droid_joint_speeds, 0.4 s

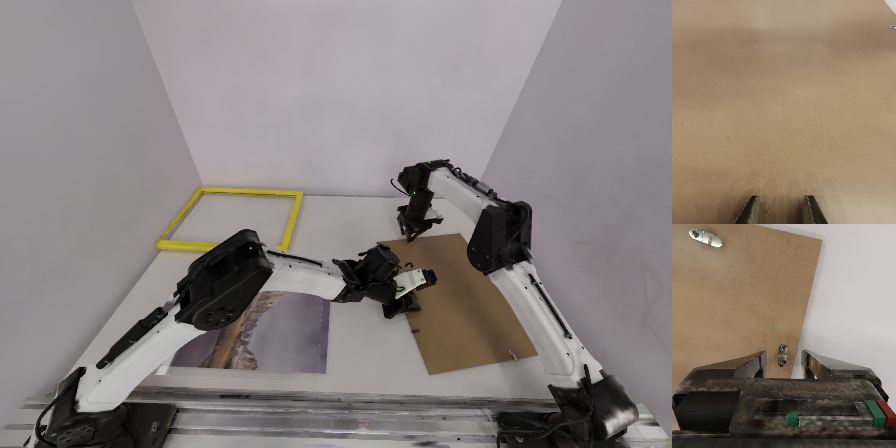R joints 19 158 155 -82 -1 89, 503 -226 33, 6 3 -100, 94 35 7, 29. L joints -61 149 107 5 20 15, 267 -201 15, 6 -82 -57, -100 -7 -1, 26. Camera -89 6 590, 76 0 -66, 2 -100 1

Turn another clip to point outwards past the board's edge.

[-0.01, 0.08, 0.08, -0.03, -0.02, -0.01, 0.67, 0.00, 0.00, 0.00, 0.00, 0.00, 0.00, 0.72]
